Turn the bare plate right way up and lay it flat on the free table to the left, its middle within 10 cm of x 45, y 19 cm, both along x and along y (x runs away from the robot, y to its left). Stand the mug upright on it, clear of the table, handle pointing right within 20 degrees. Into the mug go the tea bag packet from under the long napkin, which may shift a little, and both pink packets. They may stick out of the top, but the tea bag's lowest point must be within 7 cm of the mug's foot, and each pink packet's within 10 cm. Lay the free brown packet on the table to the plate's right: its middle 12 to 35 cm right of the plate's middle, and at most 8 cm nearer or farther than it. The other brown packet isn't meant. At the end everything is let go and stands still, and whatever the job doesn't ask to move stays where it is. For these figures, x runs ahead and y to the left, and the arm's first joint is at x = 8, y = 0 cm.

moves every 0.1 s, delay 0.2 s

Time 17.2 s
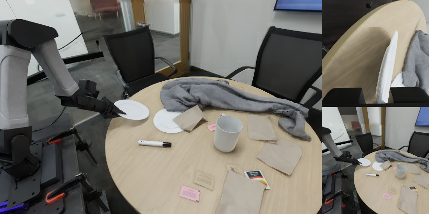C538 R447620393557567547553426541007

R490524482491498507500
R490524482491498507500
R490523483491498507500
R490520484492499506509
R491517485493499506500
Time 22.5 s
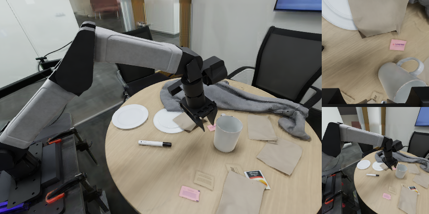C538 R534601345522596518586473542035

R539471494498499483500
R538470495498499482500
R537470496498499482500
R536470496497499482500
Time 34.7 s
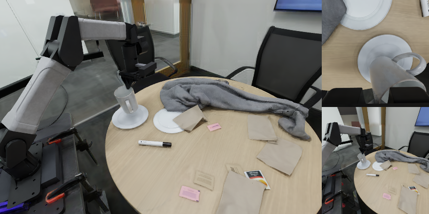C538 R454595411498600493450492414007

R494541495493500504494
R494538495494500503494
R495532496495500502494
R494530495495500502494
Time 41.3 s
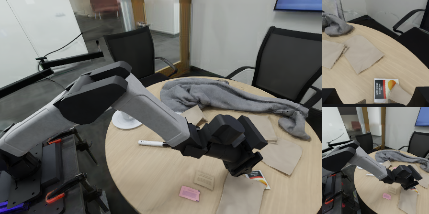C538 R561619316586551506507500400040

R501500500
R500501502
R500501502
R500501502
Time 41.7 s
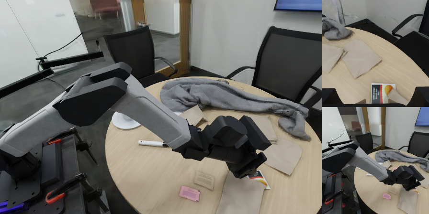C538 R562617315587548506507500400040

hold
hold
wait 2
R502504501500501502476
R504509500500501503476
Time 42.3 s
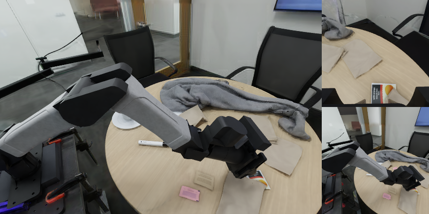C538 R562618315587548507508500400040

R512516499500501503489
R515523498499501504509
R513527499500501504500
R506528499500501504500
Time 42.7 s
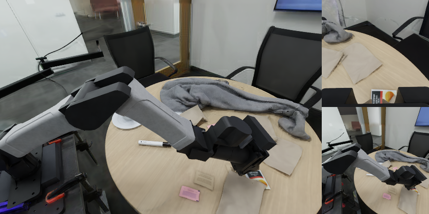C538 R567618315589546507508500400017

R499525499499501505500
R497521499500501504500
R496517499500501503500
R496514498
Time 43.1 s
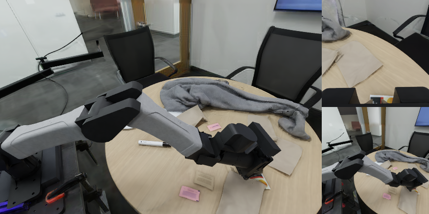C538 R571624315588546507508500400015

R497512499
R498510499
R499505499
R500502499
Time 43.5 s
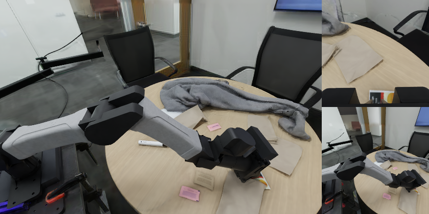C538 R570629315587548507508500400015

R499502499
hold
R499502499
R499502499
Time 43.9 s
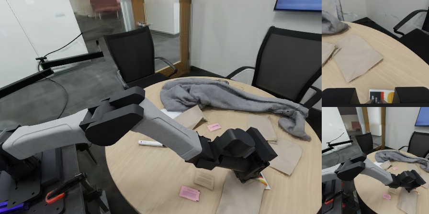C538 R570629315587548507507500400015

R499502499
R499502499
R499502499
R499502500
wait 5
R499502499
R499504499
R499505500
R499506500
R499505500
R498505500
R498505500
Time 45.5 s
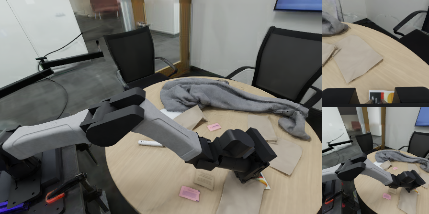C538 R571629315588547507507500400015

R498505500
R498505500
R498505500
R498505500
R497504499
R497504499
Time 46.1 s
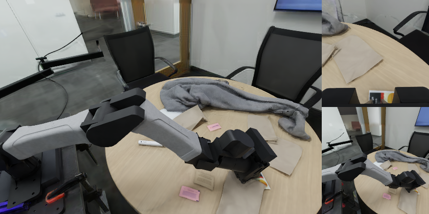C538 R571630315588547507507500400015

R497504500
R497504500
R497504500
R497504500
R497504500
R497504500
R497503499
R498503500
R497503500
R498503500
R498503500
R498503500
R498503500
R498503500
R498503500
R498503500
R498503502
R499503505
R500503511
R501503516
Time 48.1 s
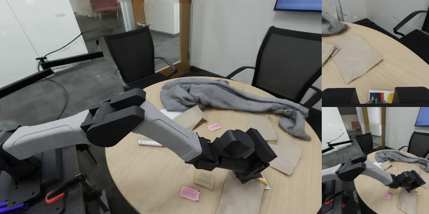C538 R571630315588547507507500400015

R502503523
R503504529
R502503535
R501504540502497499500
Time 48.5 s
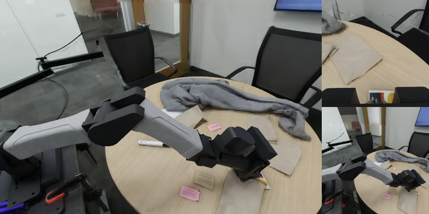C538 R571630316587549503504498400015

R500504541502497500500
R500504541502497499500
R499504539502497499500
R499503537502497499500
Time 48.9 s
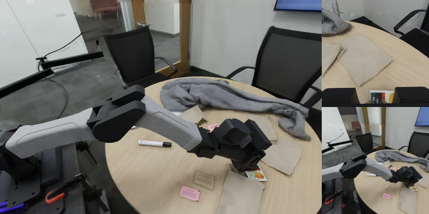C538 R572630323587549502504497400015

R500503531503497499500
R500503527503497499500
R500503521503497499500
R500503518503497499500
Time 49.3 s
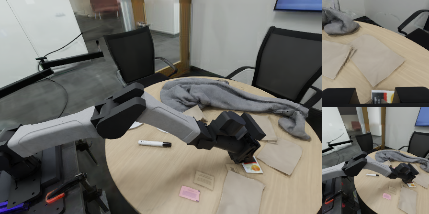C538 R572630330587549502504497400015

R507482518504497494500
R515460520504496490500
R520442520505496486500
R525423521505496483500
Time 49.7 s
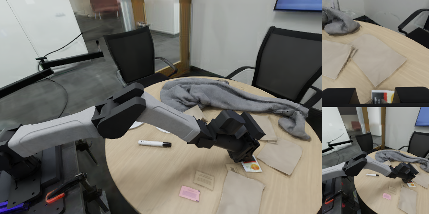C538 R572630331587550501503497400015

R527405521506496481500
R528388519506496478500
R521394511506497479500
R512409504505498482500
R500430497504499487500
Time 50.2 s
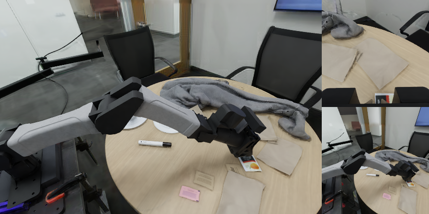C538 R572623333587549503504498400015

R492447493503499490500
R489455492503499492500
R492452489503500491500
R500460489503500490500
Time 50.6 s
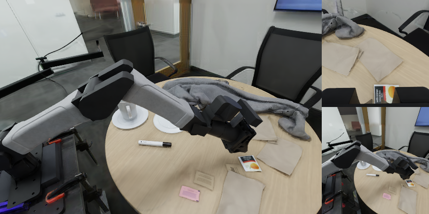C538 R563619332584555503505497400015

R506469491503500490500
R517465497504500487500
R523459502504499485500
R527453504504499483500
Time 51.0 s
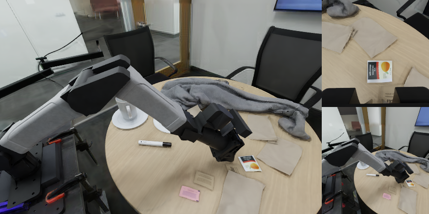C538 R553626327577563501504496400015

R528453504504499483500
R528453504504499483500
R528452504504499483500
R527453504504499483500
R525457503503499485500
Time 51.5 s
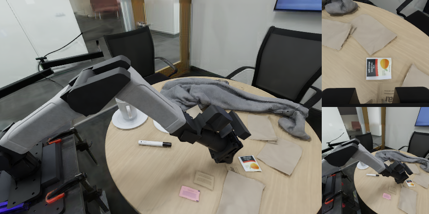C538 R552626327577563501504497400015

R521465502503500487500
R515479501502500491500
R508492501501500495500
R502502501
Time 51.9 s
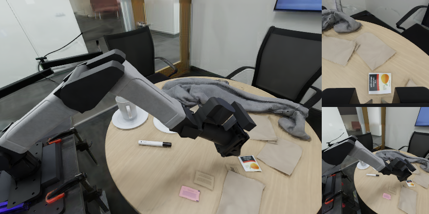C538 R558616328584554503504499400015

R500505500
R499506500
R498506500
R498506500
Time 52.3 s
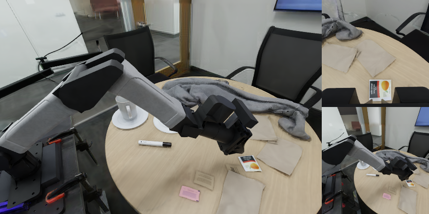C538 R560613328586551503504499400015

R498506500
R498506500
R498506500
R498506500
R498506500
R498506500
R498506500
R498506500
R498506500
R499505500
R499503500
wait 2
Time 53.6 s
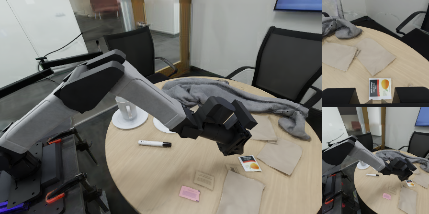C538 R559615328586551503504499400015

hold
R502502500500500500540
R504506499500499501540
R508514495500499501540
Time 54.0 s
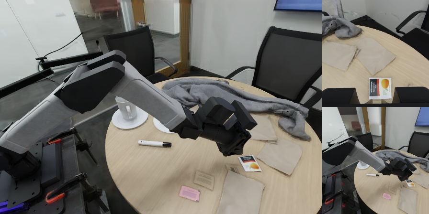C538 R559615328586552503504499400022

R512522492500499501524
R512526490500500501511
R511528488
R508523492
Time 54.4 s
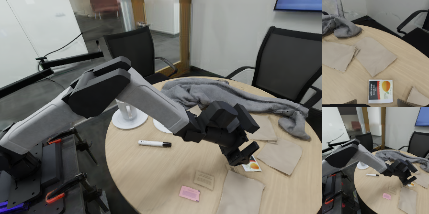C538 R562619328586551504505500400073

R506516497
R504509501
R503506502
R503505502
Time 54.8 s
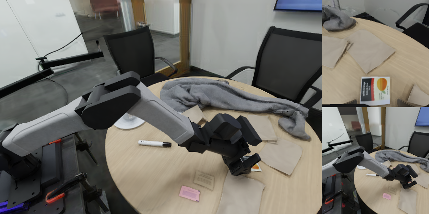C538 R564628325585553503503500400073

R502506503
R502505503
R502504504
R502504503
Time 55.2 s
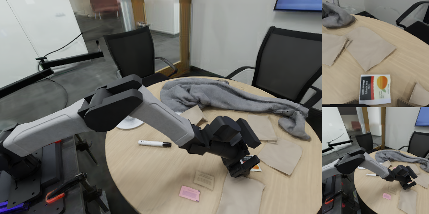C538 R564630325585553503504500400073

R501504503
R501504503
R500504503
R500504502
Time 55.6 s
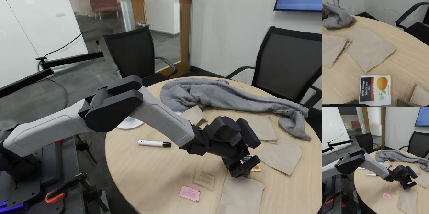C538 R564630325585552503504500400073

R500504502
R499504501
R499504501
R498504500
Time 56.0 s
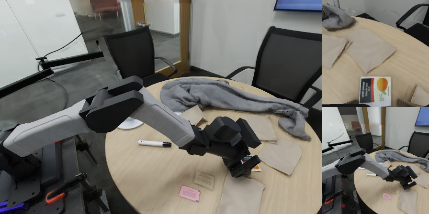C538 R565630325586551503504500400073

R498504500
R498504500
R498504501
R498504501499500502495
R497505500499500502495
R497505499499500502495
R496504498499500502495
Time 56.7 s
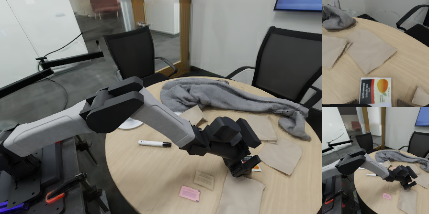C538 R565630325586551503504500400068

R496504499499500502495
R496505499499500502495
R496505499500500502495
R496504499500500502495
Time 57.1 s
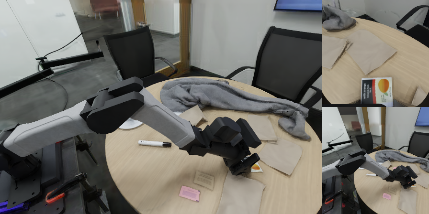C538 R566630325586551503504500400059

R496504499500501502495
R496504498499501502495
R496504498499501502495
R496504499500501502509
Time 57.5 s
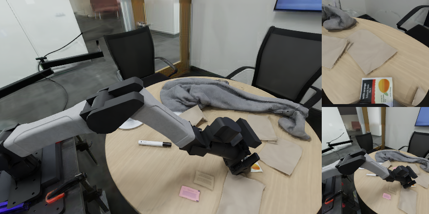C538 R566630325586551504505500400055

R496504499
R496504499
R496504499
R496504499
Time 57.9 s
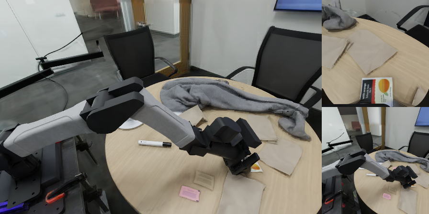C538 R566630325586551504505500400055

R496504499
R496504499
R496504499
R496504499
R496504499
R496504499
R496504499
R496504499
R504484500500501498500
R512464501501501493500
R518446502501501490500
R523428502502500487500
R521413504501500487500
R520398505501500486500
R507402507500499492500
R494415510499498499500
R472428516497496507500
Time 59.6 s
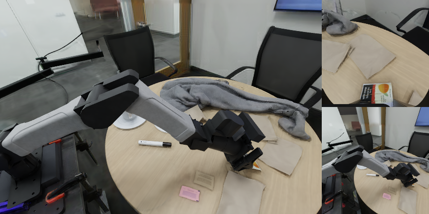C538 R566622325586551504505499400055

R456439521496495513500
R441444530495493515500
R436442537495492514500
R433445542495491513500
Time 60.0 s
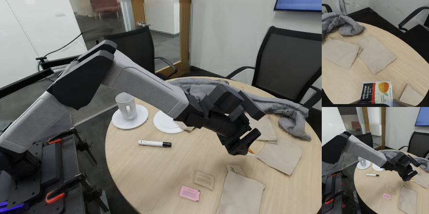C538 R556608330579562506510497400055

R433449544495491511500
R431454542495492511500
R428459540495493512500
R429460539495494513500
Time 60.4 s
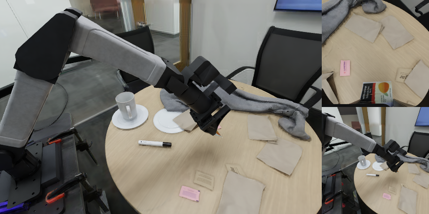C538 R532599344563577511523495403055

R429460538496495512500
R429461538496495512500
R428462538496495513500
R428466538495496514500
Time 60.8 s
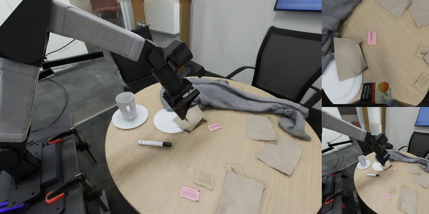C538 R508594359545589511536493407055

R430467540495496514500
R433464543497495513500
R434464545498495513500
R433472546498494515500
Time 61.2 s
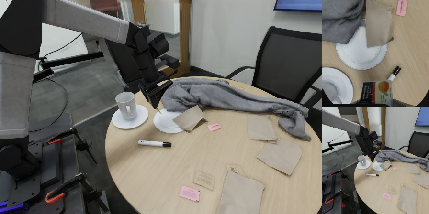C538 R483590372524597505548493412055

R431481547498493517500
R437490545498493517500
R445494542499494515500
R466493535502496509500
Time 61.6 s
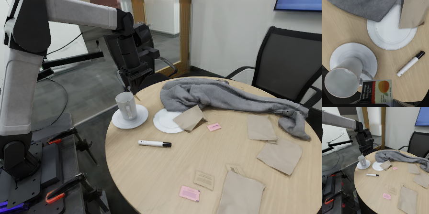C538 R461584387508600501559496419055

R482492530505498504500
R495489521507501500500
R503488516507503497500
R505488513507503496500
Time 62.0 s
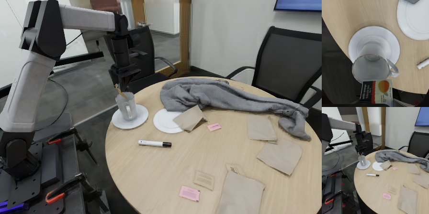C538 R448586396495600496566501425055

R506489514508503496500
R508489515508503496500
R508489515508503496500
R507489514508502496500
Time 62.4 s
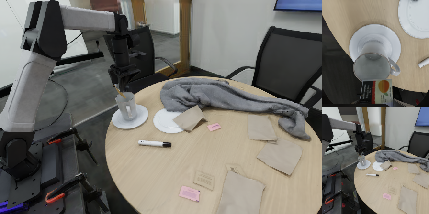C538 R447586396494600495566501425055

R505492510506501497500
R503493507504501497500
R503493504503500498500
R502493502503500498500
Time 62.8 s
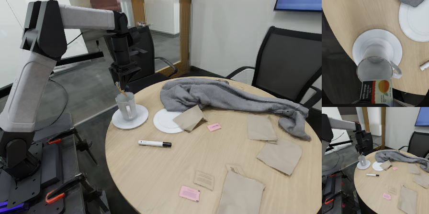C538 R448585398495600499564502424055

R502493501
R501494501
R499498499
R499502497
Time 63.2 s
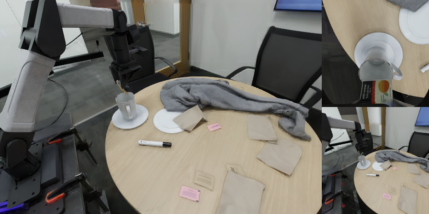C538 R449583400497600503564504423055

R498504497
R498504497
R498504497
R499503498
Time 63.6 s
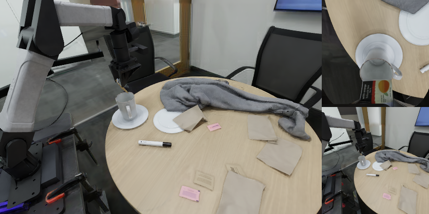C538 R449582400498600503564504423055

R500502499
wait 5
R499503500498500501500
R498504500
R497513502496500501500
R497522504495500502500
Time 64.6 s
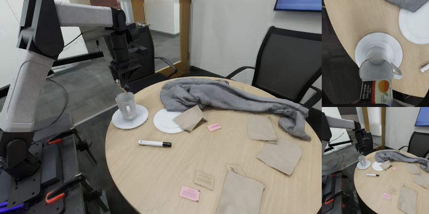C538 R449583399497600503564504423055

R500534504494500502500
R501543504494500502500
R503544505495500502500
R504544506495500501500
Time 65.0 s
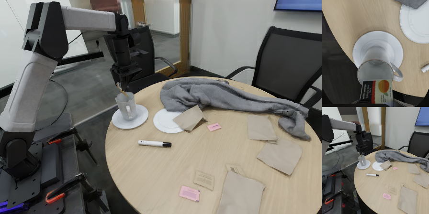C538 R449588399495600499564502423055

R503536504496500501500
R503528504497500501500
R503515505
R504508506
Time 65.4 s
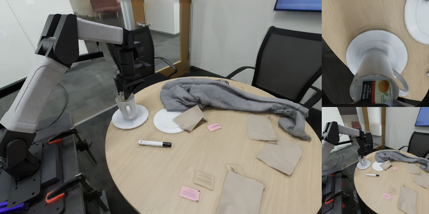C538 R449600399491599493564500423055

R503505505
R503506505
R502506504
R502506504
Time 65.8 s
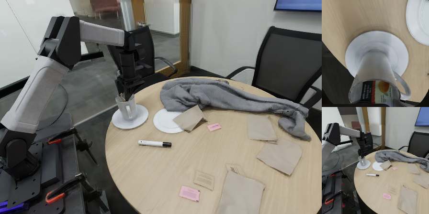C538 R449601400491599493564500423055

R502506502
R501505501
R500503500
hold
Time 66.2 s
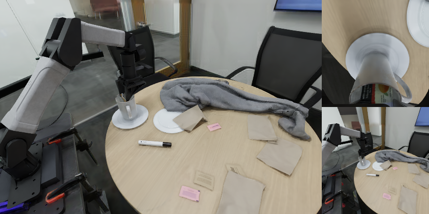C538 R449602400492599493564500423055

hold
hold
hold
R499499500500500500514
R499498500500500500506
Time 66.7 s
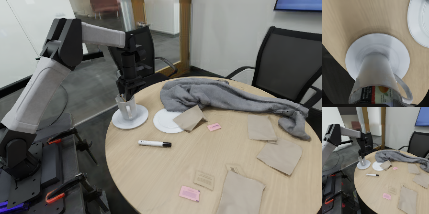C538 R449603401492599493564500423055

R501488501501501499500
R502477502502501498495
R505464507506501495500
R507453510508500493500
